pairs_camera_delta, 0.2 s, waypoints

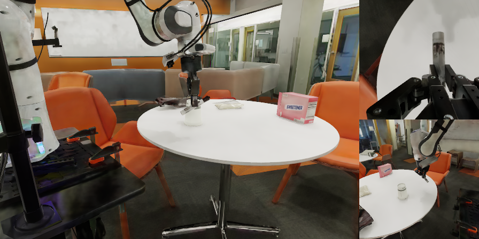R 54 -59 810, 8 99 10, -10 -9 99, 17. Camera 328, 0 -95 -30

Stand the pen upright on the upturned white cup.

position x=+0 y=-29 z=+17 rotation rx=-1.4 ry=+10.1 rz=-8.3 grip=-17
